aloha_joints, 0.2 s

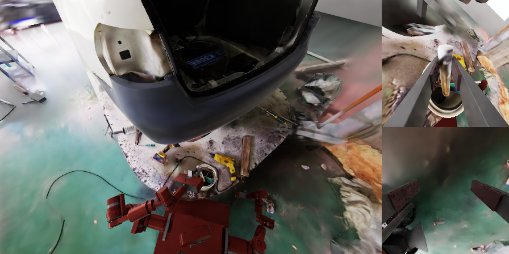R joints 140 -59 -101 -102 50 140 25, 376 -400 -307, 2 2 -100, 2 -100 -2, 94. L joints -95 84 35 -87 33 -52 108, 403 54 227, 78 -35 -52, -9 -89 45, 20. Torso joints 0. Base. Head 28 24. Camera 177 53 1093, 53 12 -84, 22 -98 -1
[-1.666, 1.459, 0.612, -1.515, 0.576, -0.913, 1.886, 0.21, 2.441, -1.031, -1.762, -1.772, 0.880, 2.441, 0.436, 1.00, 0.000, 0.000, 0.000, 0.000, 0.487, 0.419]

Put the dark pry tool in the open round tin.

[-1.633, 1.459, 0.586, -1.514, 0.590, -0.920, 1.967, 0.00, 2.441, -1.031, -1.762, -1.772, 0.880, 2.441, 0.436, 1.00, 0.000, 0.000, 0.000, 0.000, 0.485, 0.418]
